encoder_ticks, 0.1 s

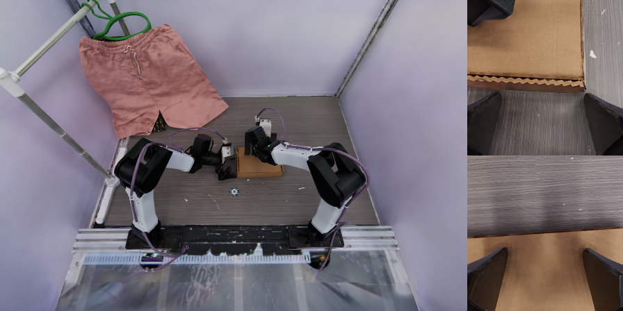R joints 35 103 57 -4 27 28, 377 -115 49, 72 -4 -69, -5 -100 0, 77. L joints -30 113 48 25 49 32, 302 -1 23, 6 -91 -42, -100 -7 0, 88. Camera -116 -7 855, 49 1 -87, -1 -100 -1
2443,3225,2696,1999,2351,2366,77,1711,3335,2591,2338,2605,2414,88

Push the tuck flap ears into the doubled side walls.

2456,3214,2669,1958,2330,2378,78,1711,3335,2591,2338,2605,2414,88
